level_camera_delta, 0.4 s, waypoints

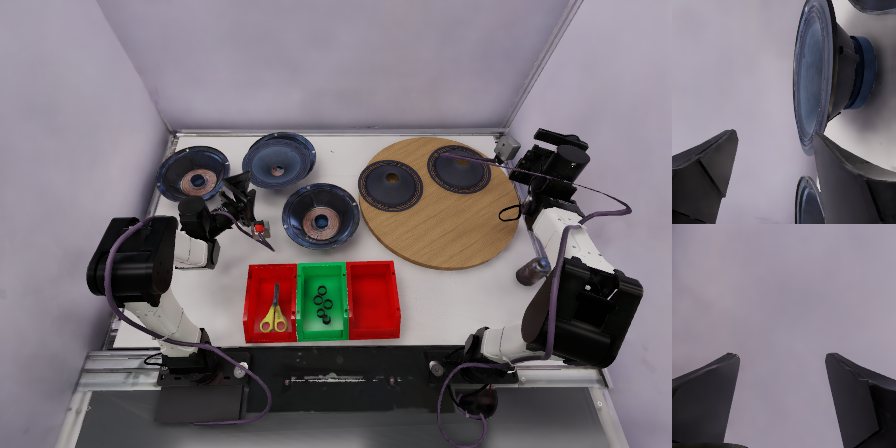R 520 584 541, 37 23 90, 12 -97 20, 70. L -222 715 543, 66 9 74, 2 99 -14, 60. Camera 856, 0 86 51, 100 0 0

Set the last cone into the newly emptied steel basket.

R500500500500500500501 L474527500508499503499
